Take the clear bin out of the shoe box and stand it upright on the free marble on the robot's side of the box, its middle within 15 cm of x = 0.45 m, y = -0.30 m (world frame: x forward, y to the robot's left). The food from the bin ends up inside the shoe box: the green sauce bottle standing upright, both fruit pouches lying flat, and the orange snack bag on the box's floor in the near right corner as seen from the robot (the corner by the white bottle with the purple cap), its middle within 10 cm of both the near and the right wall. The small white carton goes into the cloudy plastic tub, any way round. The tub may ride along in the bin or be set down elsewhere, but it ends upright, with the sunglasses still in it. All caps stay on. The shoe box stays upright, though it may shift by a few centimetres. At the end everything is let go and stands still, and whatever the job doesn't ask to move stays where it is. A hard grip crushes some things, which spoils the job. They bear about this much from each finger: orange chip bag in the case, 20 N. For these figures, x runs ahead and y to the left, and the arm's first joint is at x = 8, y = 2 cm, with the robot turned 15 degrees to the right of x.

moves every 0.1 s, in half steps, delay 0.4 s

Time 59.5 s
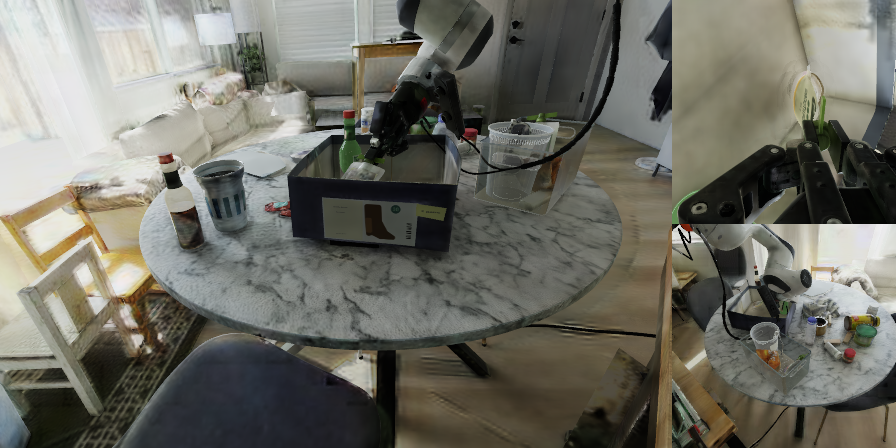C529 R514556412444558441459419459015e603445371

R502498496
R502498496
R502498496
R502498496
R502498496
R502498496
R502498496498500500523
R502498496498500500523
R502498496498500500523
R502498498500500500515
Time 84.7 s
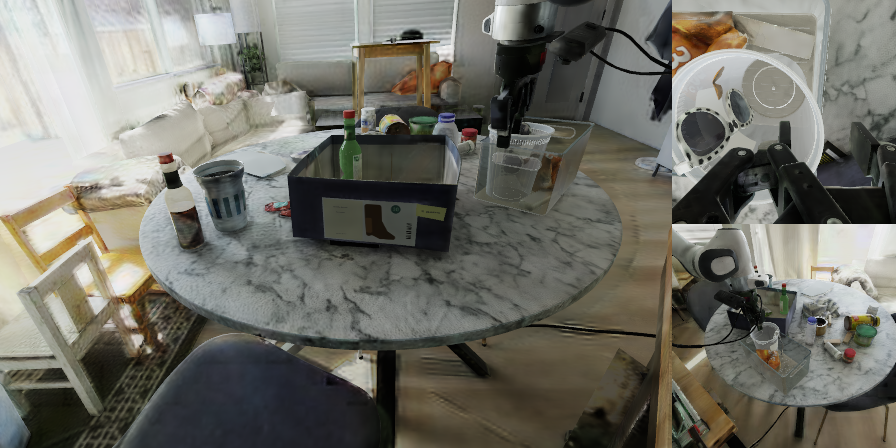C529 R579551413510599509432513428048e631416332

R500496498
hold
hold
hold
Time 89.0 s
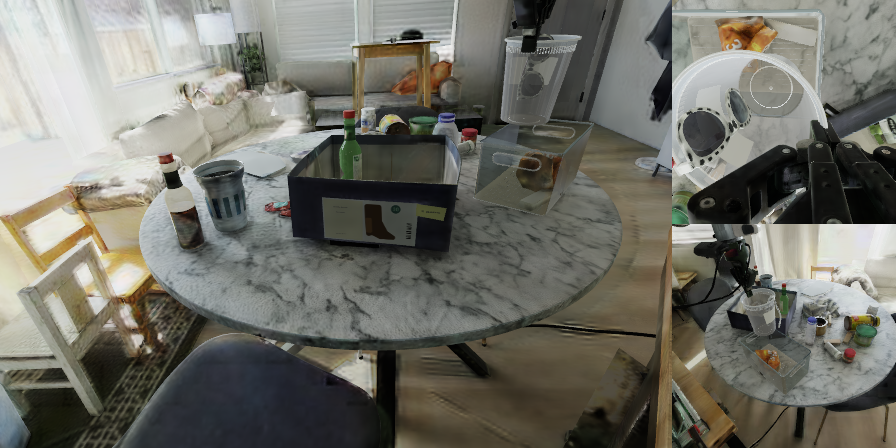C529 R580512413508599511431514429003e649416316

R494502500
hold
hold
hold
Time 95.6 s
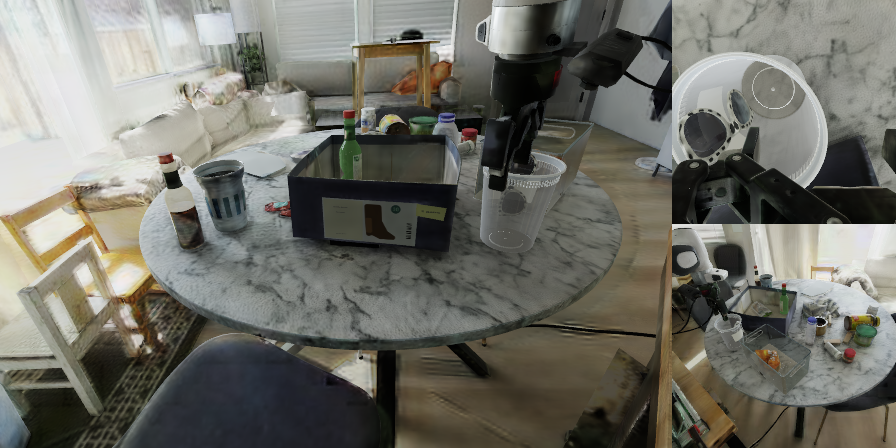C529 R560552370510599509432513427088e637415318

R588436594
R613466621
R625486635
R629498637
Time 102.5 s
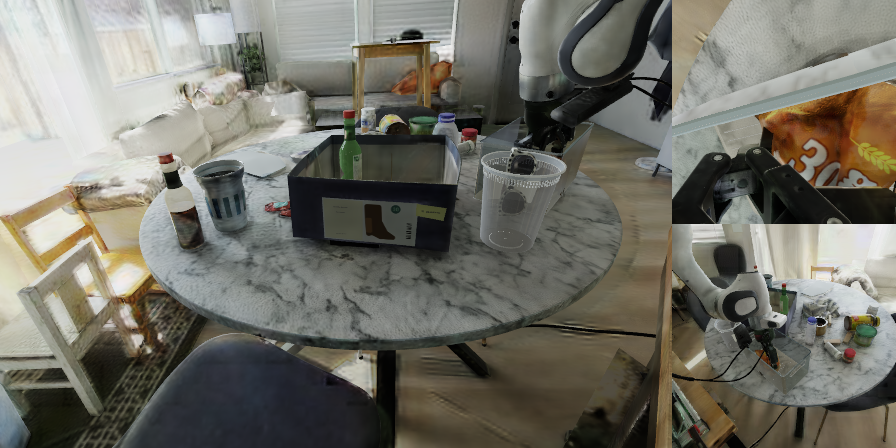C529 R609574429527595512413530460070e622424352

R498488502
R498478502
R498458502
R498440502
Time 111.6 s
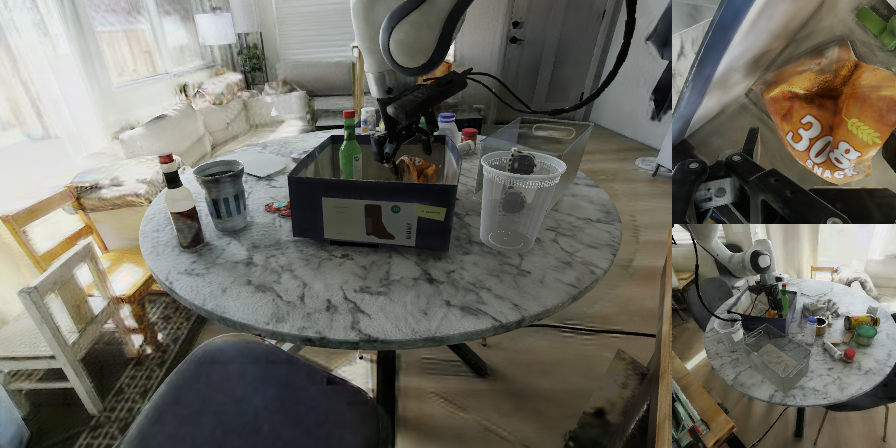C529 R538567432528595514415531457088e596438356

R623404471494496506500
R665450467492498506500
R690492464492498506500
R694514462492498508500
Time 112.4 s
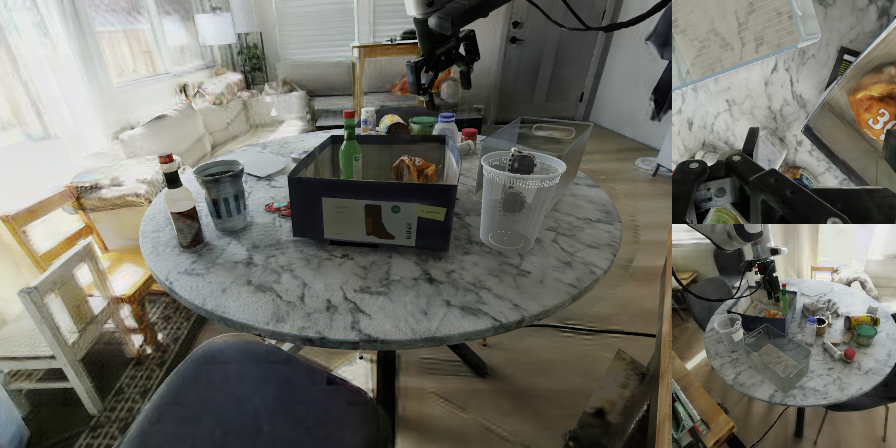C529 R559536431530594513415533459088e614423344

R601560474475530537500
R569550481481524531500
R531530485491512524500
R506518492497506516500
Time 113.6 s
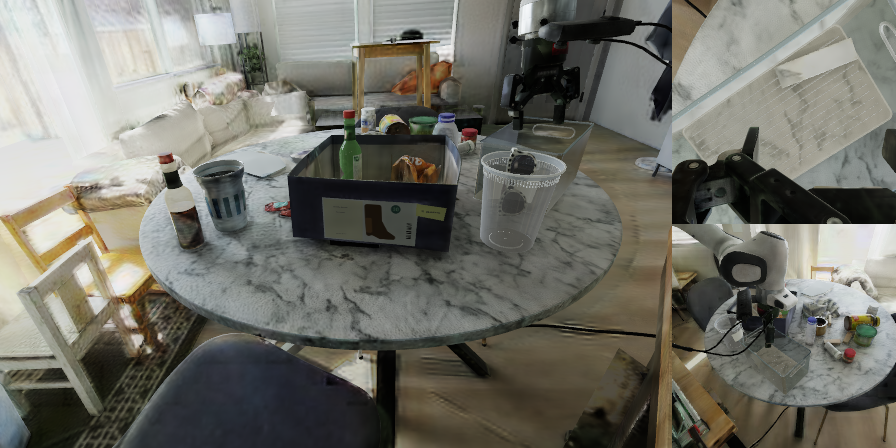C529 R598551425506598484402503479088e628419342

R502496500
R502496500
R500496498
R500496498
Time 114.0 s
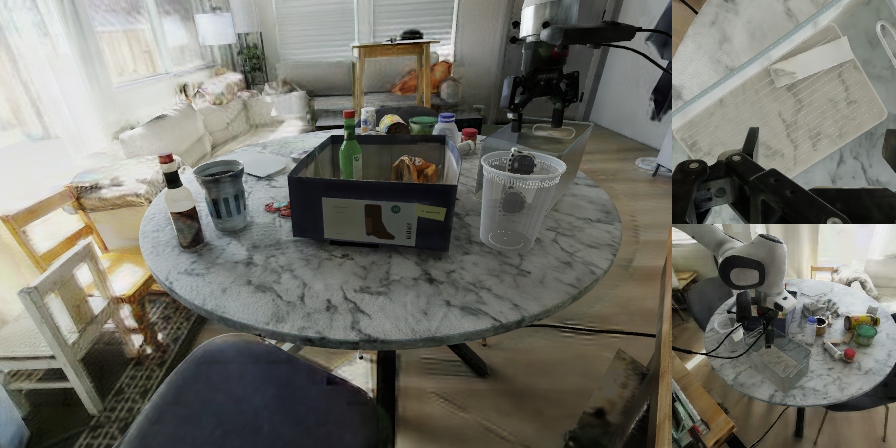C529 R598552425504599484402500479088e628419342

R500496498
hold
hold
hold
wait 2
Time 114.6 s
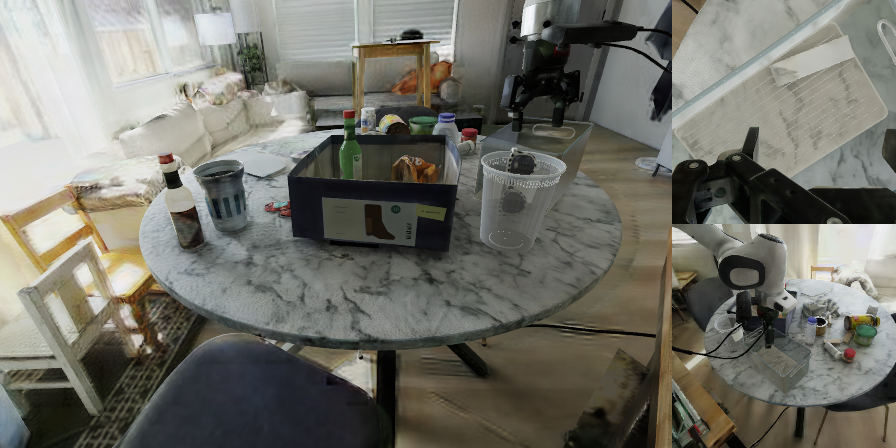C529 R598551425503599484402500479088e628419342

hold
R504528498500500498474
R510556494500500498474
R514590493500500498476
R518616495500500498486
R518626497
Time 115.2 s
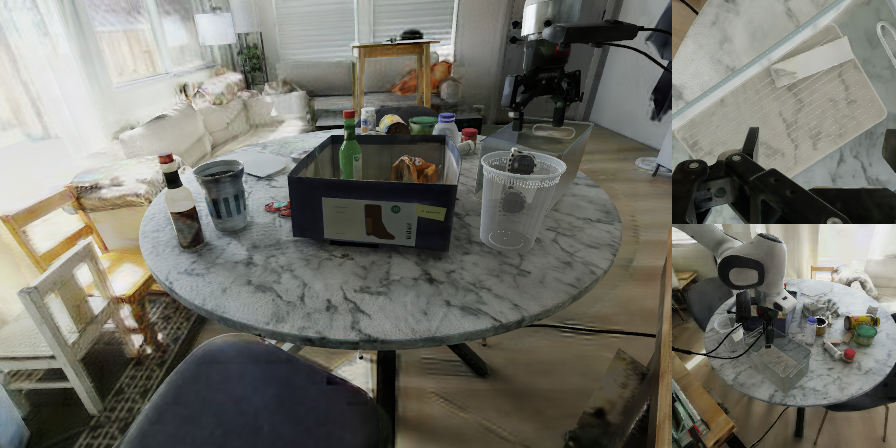C529 R598551425503599484402500479087e628419342

R518624499
R512606498
R506586496
R500570496
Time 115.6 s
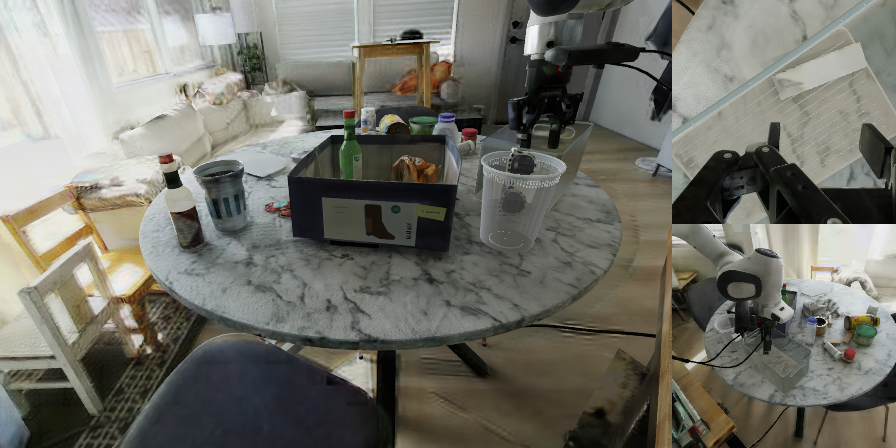C529 R600562422503599485402500480061e626421345

R496560494
R494542496
R496528500
R496518502
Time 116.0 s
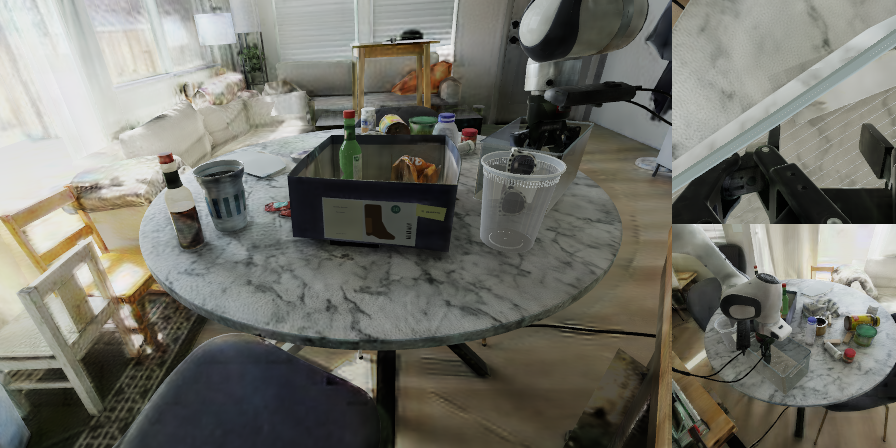C529 R603576421504599484402501480061e621425353

R498514504
R498512504
R498512504
R498512504
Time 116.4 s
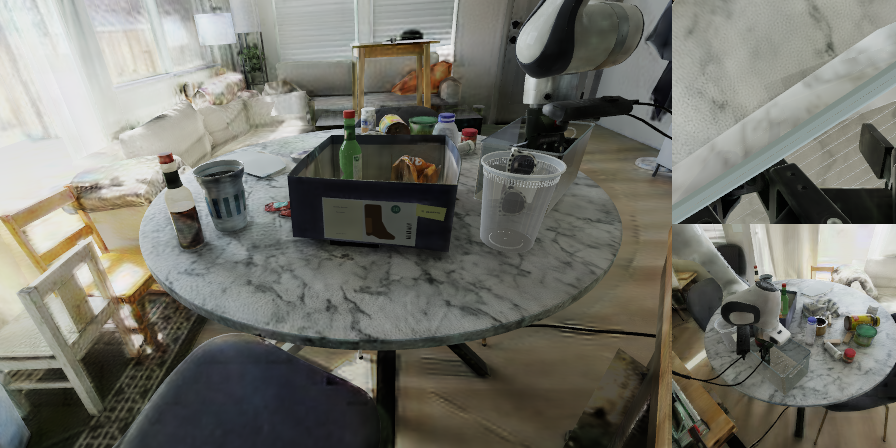C529 R603581419504599485402501480061e619427356

R498510504
R498506504
R498502504
R498500506
R498498506
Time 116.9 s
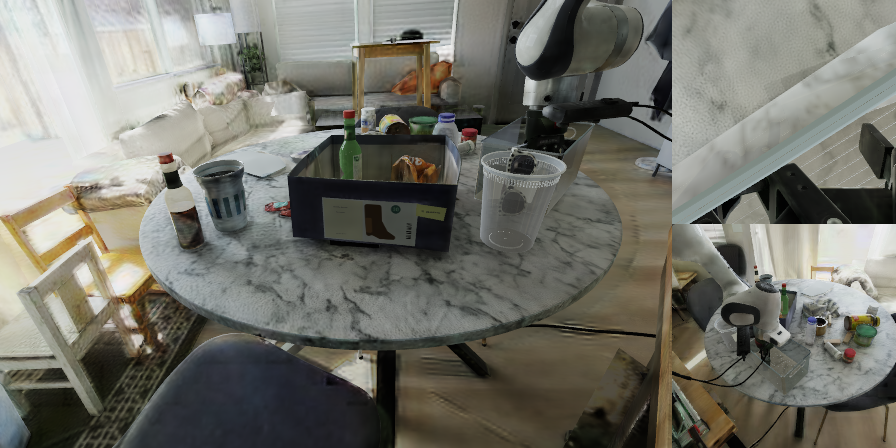C529 R603582419504599485402501480061e619427356

R498498504
hold
hold
hold
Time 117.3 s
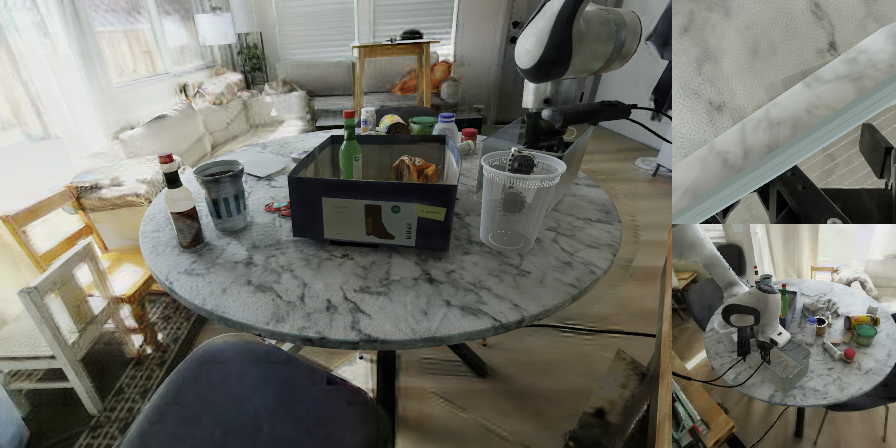C529 R603582420504599485402501480061e618428357

hold
R490500492
R483500485
R474498487
R468498493
R466496499
R462494504
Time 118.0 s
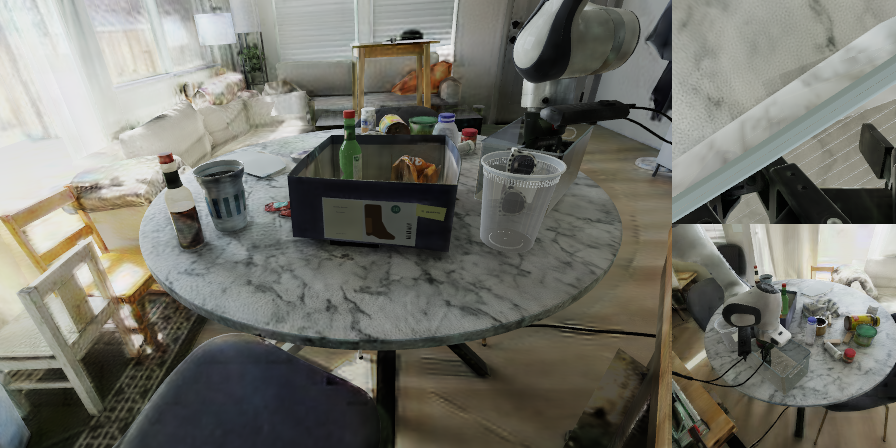C529 R602582420504599485402501479061e618428357

R462496504
R462496504
R472498501
R482500497
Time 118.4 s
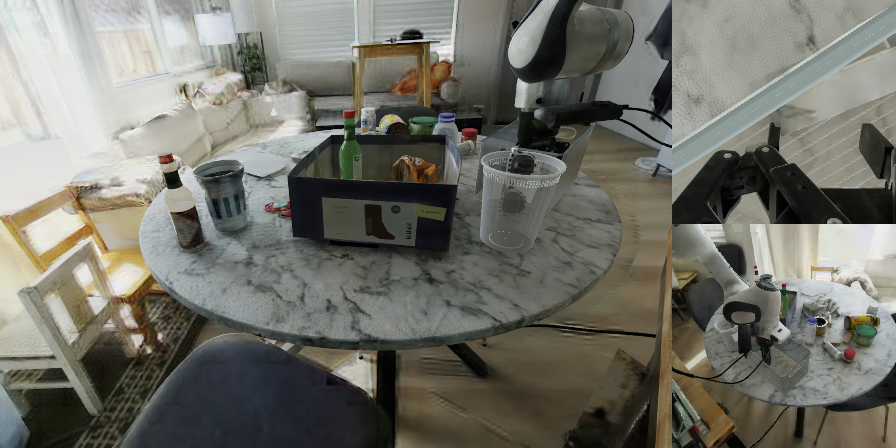C529 R598582420503599485402500478061e617428357

R490500494
R494500494
R496500494
R498500496
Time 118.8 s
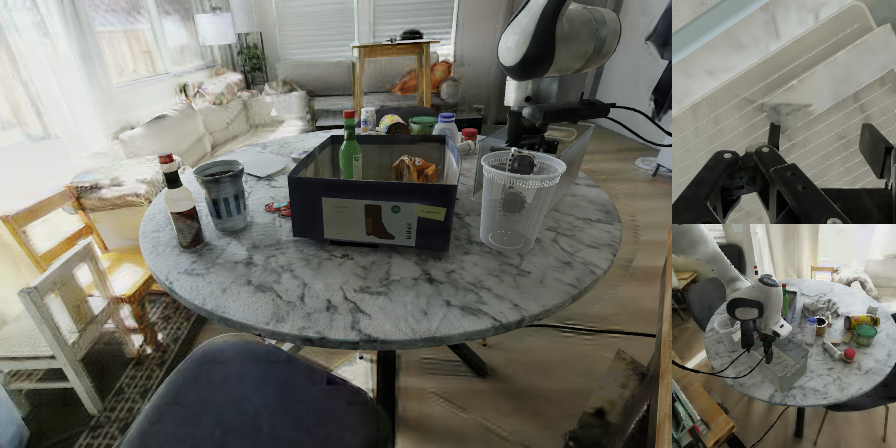C529 R594581421503599485403500478061e616428357

hold
hold
R504498502
R504498502
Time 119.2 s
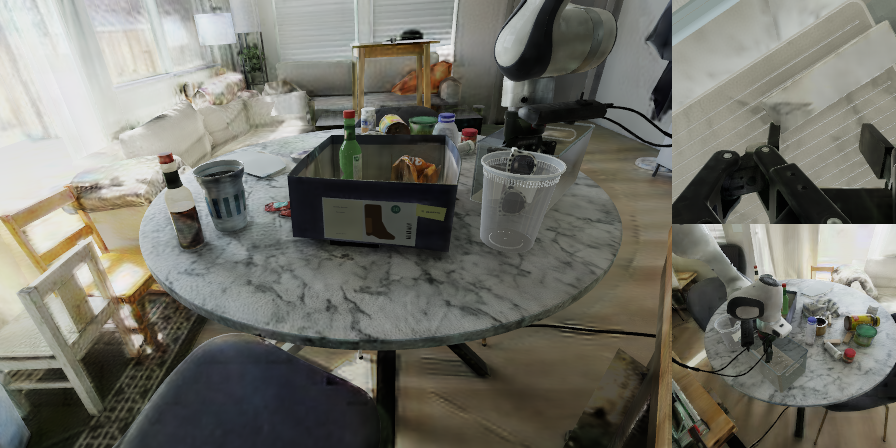C529 R592582421504599485402500479061e615429357

R504498502
hold
hold
hold
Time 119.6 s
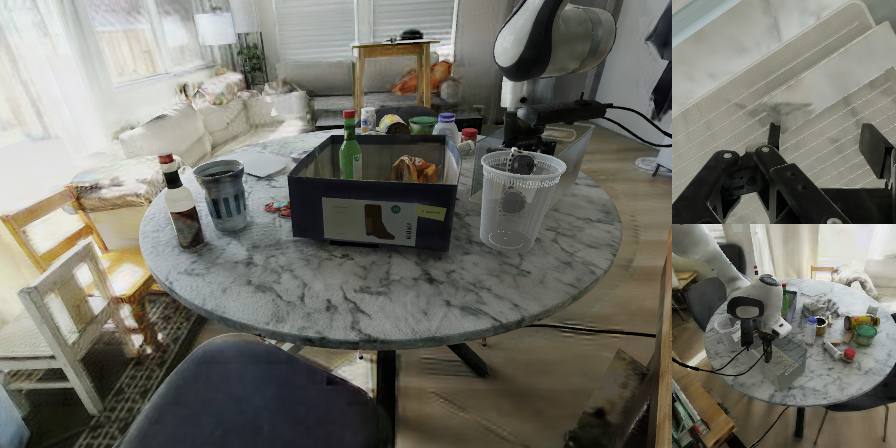C529 R592582420504599484402501480061e615429357

hold
R510498502494506500500
R518498507490514500500
R526496503480526499500
R532498501472534499500
R530500497468536499500
R526504495468534499500
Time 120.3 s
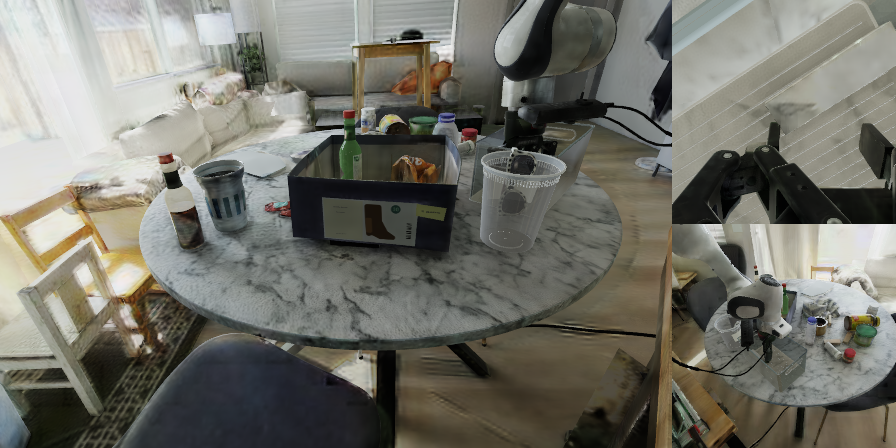C529 R593581420504598483402501481061e615429357

R518506495474528501500
R510508496480522501500
R504508498488514500500
R498508500492508500500
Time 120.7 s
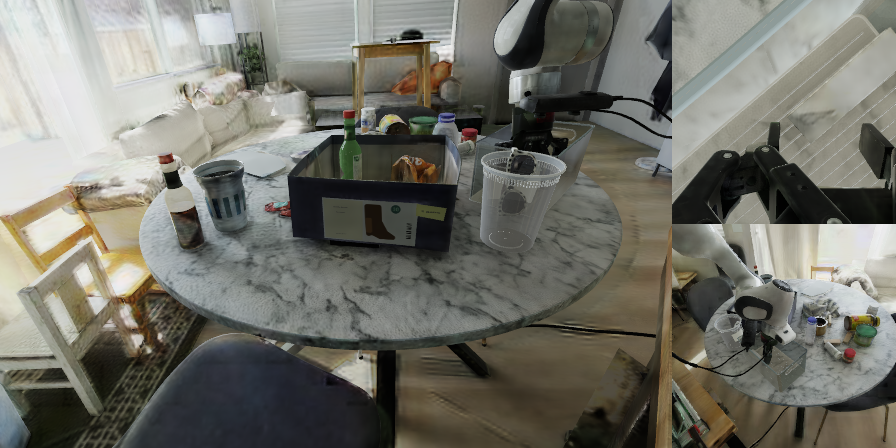C529 R598580419502595469400501496061e616430360

R488506494496506500500
R480504487
R475504481
R471504477
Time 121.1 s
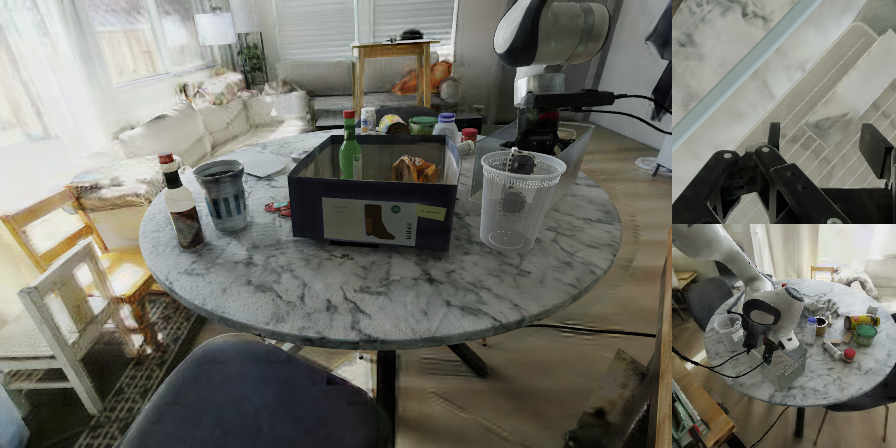C529 R601580418499592460400501505061e616432363

R479504479
R487504481
R495502486
R496502488
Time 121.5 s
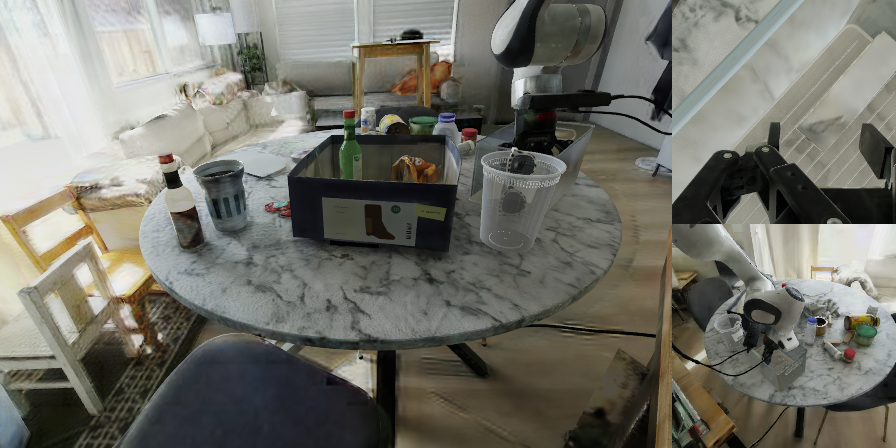C529 R599580418499591459400502506061e616433364

R496502490
R496502490
R498502490
R498500494
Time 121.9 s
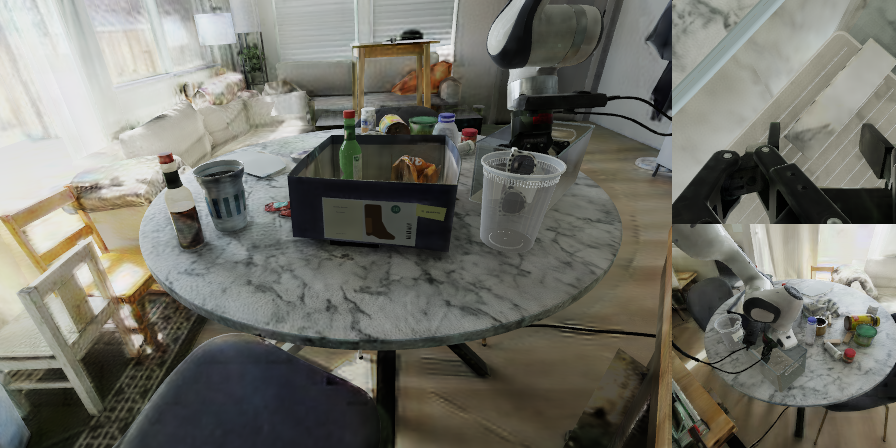C529 R597580416499591459400502505061e615433363

hold
hold
R500496502
R500496502
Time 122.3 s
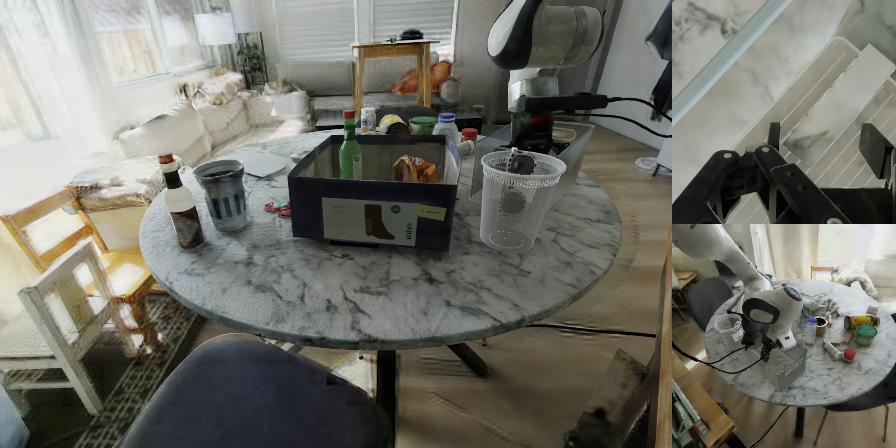C529 R597581415499591458400502507061e615433363

hold
hold
hold
hold
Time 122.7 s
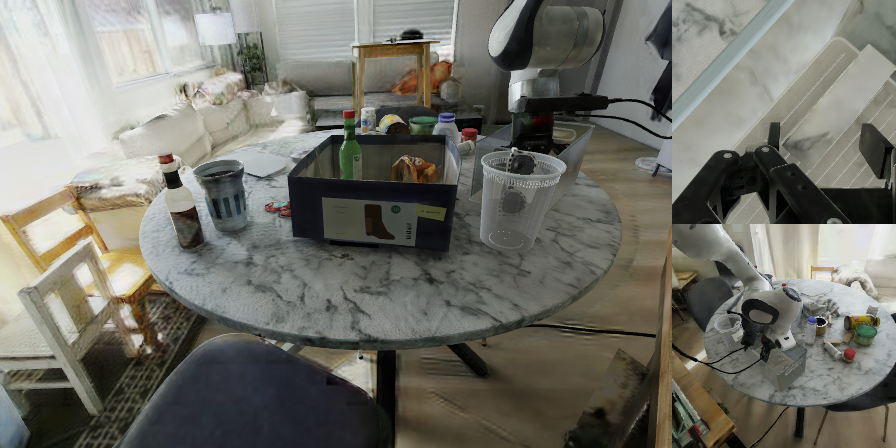C529 R597581415498591459400501507061e616432363

hold
R502500504500504500460
R504500506498510500460
R506500512498518502460
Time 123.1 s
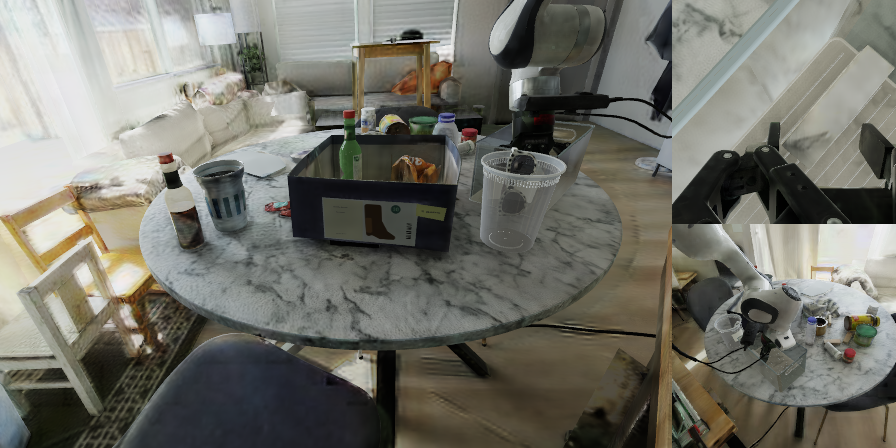C529 R596580415498591459400501507061e616432363

R505498514496524502460
R507498518496526502460
R505498518496526500470
R505498518494524500477
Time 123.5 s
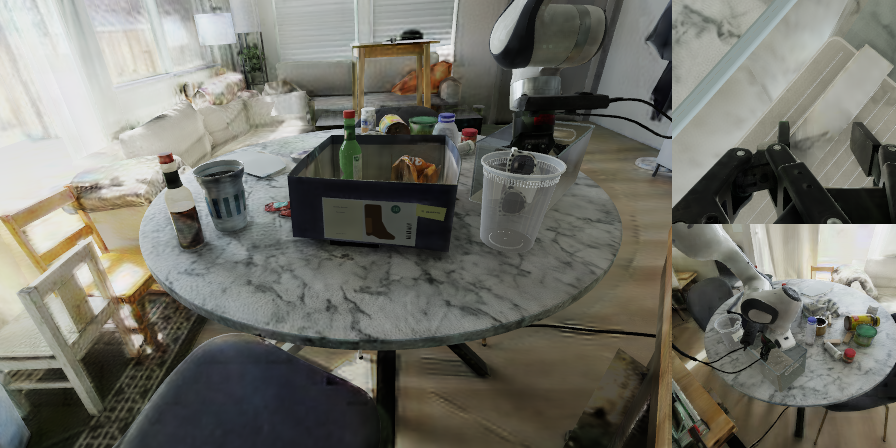C529 R597580415497591459401501510045e616432363

R505498518494524500479
R503498518494520500479
R503498516494516500479
R503476516494510500490
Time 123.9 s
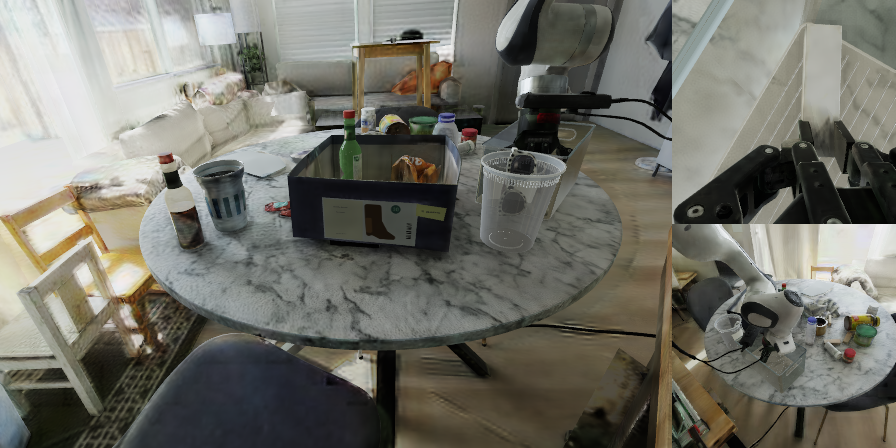C529 R597580417490591459403500523021e618432364

R503454516494504500490
R503420516
R503394516
R505360516
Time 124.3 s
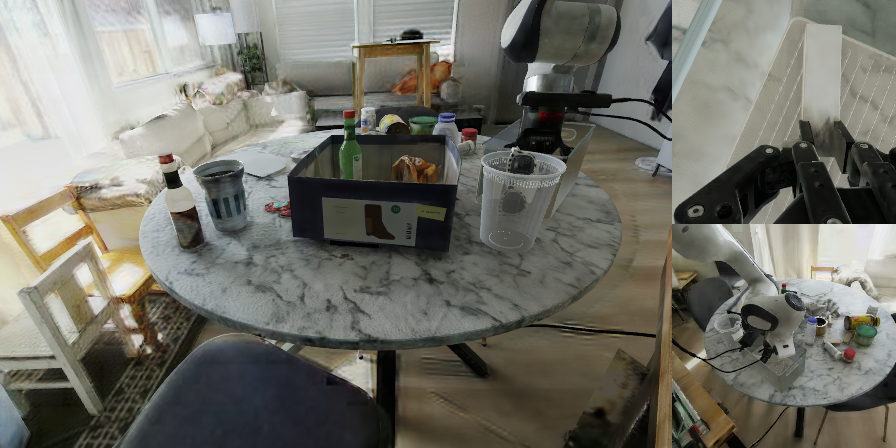C529 R598580418486591460406500533021e619432364

R507336514498496496490
R507326514498496494490
R508326512498496494490
R508358508498498494490
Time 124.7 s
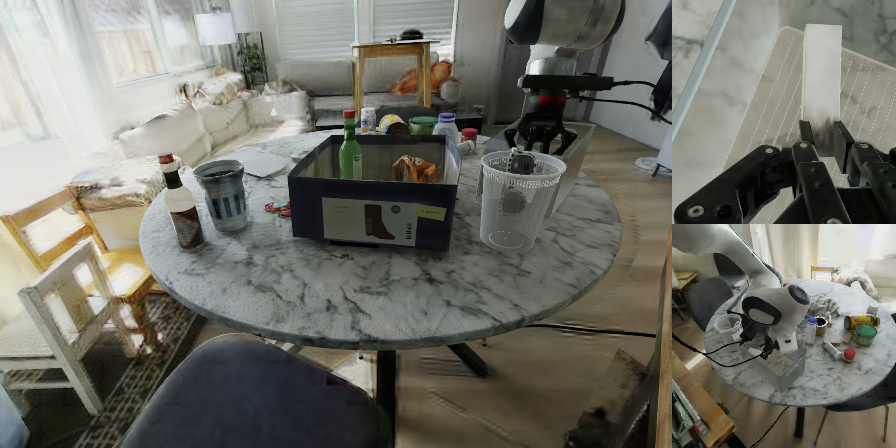C529 R597570421483590460407498536021e621429360

R510390506496496492490
R512440502496496492490
R512474502494496492490
R514496503494496492490
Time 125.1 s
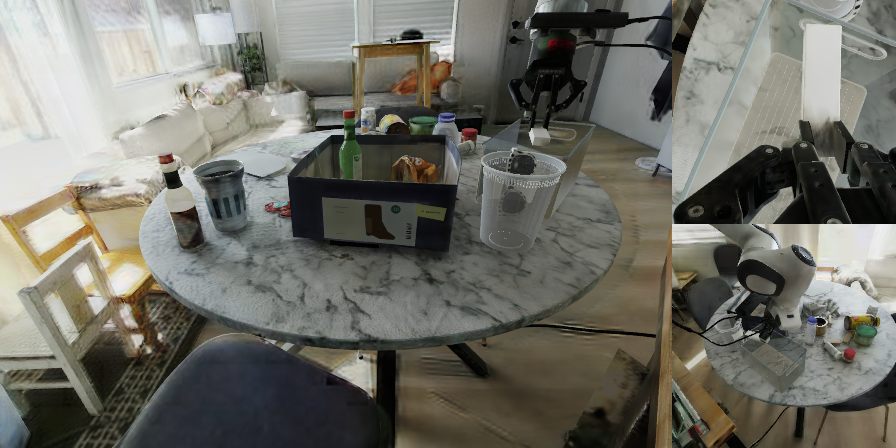C529 R597546423482590460407497536021e627422350

R514502503494496490490
R514502505496496490490
R514502505496496492490
R510500506496496494490
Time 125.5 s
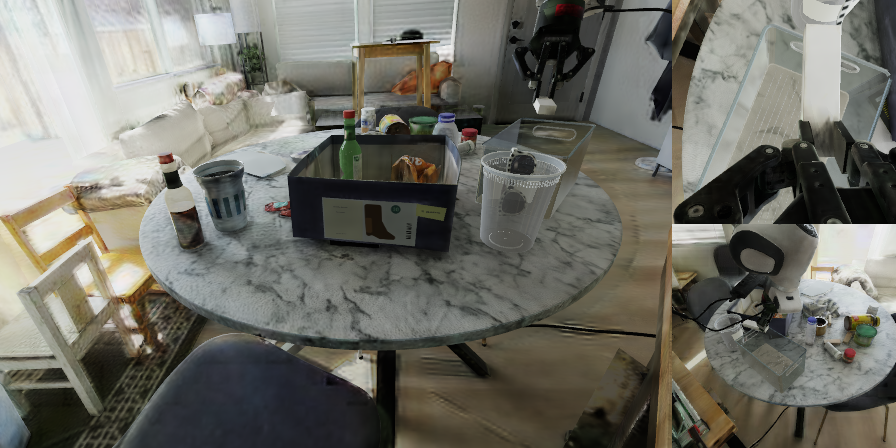C529 R596535423481590461407496536021e630420345

R506500508496498496490
R502502508
R500502506
hold
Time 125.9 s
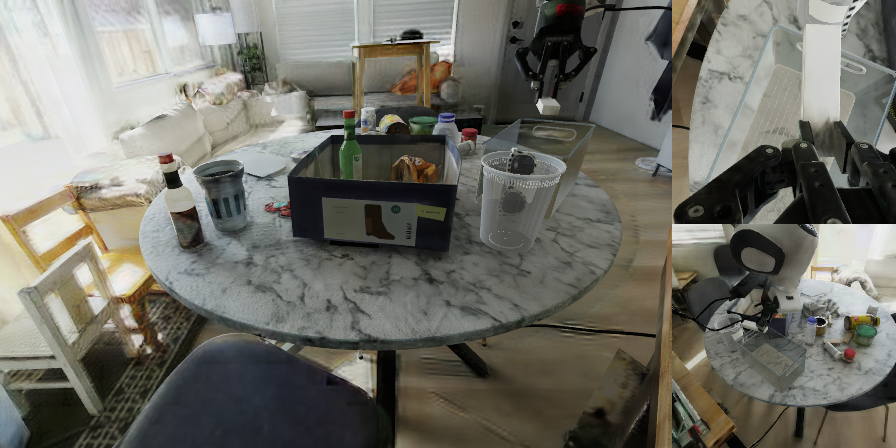C529 R597535423484590459406499535021e630420345

hold
hold
hold
hold
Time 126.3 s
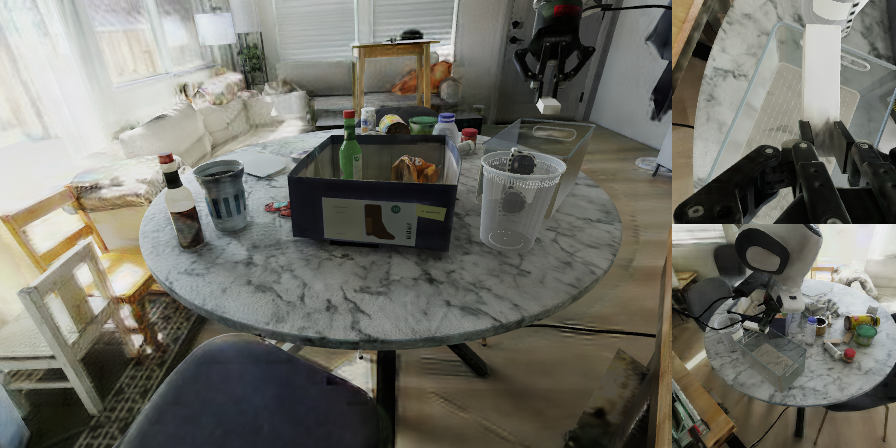C529 R598535424485590458406501534021e629421347

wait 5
R483484473518500495490
R466472449535500487490
R441454412561498480490
R421440377577498477490
R412442350589498476490
R416452339593498478490
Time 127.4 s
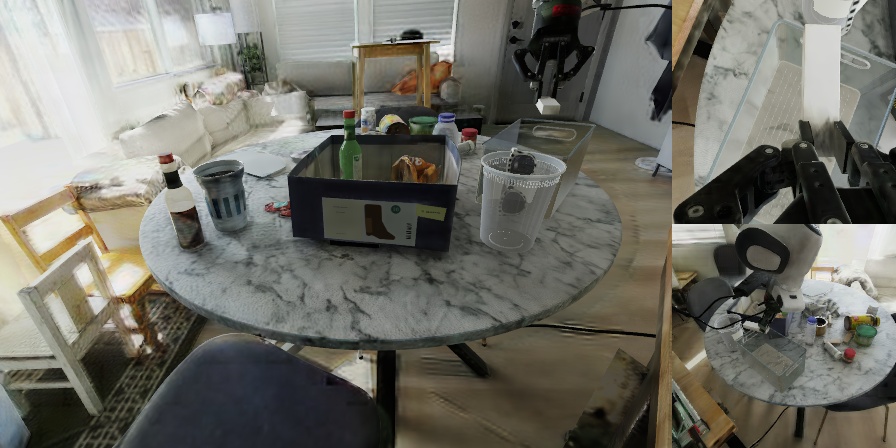C529 R597535424487591460406502534021e630420344

R428476345591498480490
R440496359587498479490
R460508396569498485490
R473510429555498488490
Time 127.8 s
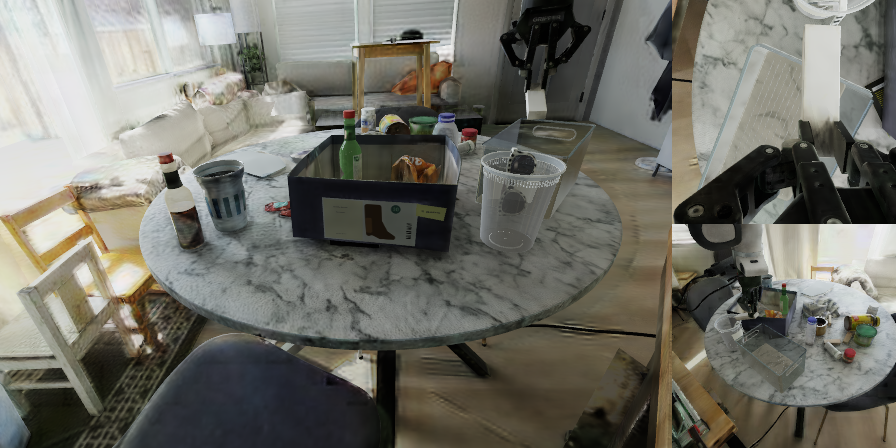C529 R586528414501599488406505534021e638415324

R489508468532498495490
R496506492518500499490
R502506506508500502490
R502506510
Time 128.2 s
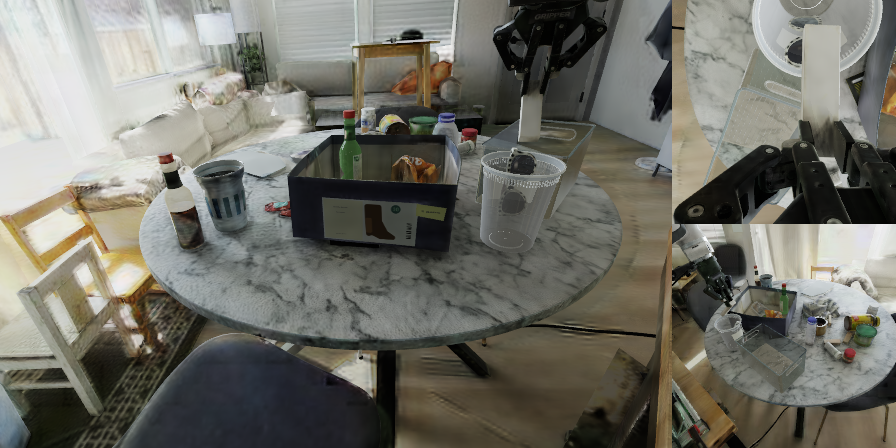C529 R573525389515593534406503534021e648418296

R502508508
R500508506
R500506504
R500504502
